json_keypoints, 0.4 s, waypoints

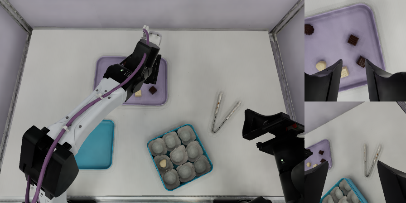R 254 -266 294, 93 -14 -33, -26 -90 -35, 86. L 474 24 110, 64 -21 -74, -28 -96 2, 39. Camera 145 11 760, 32 0 -95, 0 -100 0
{"right": {"points": [142.3, -248.8, 334.1, 268.1, -218.4, 312.7, 240.3, -313.9, 276.0]}, "left": {"points": [397.5, 49.0, 199.3, 466.0, -4.0, 111.1, 482.7, 52.3, 109.8]}}

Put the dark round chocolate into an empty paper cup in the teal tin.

{"right": {"points": [142.3, -248.8, 334.2, 268.2, -218.4, 312.9, 240.4, -313.9, 276.2]}, "left": {"points": [461.0, 94.0, 182.8, 542.6, 55.5, 98.4, 546.9, 114.6, 96.4]}}
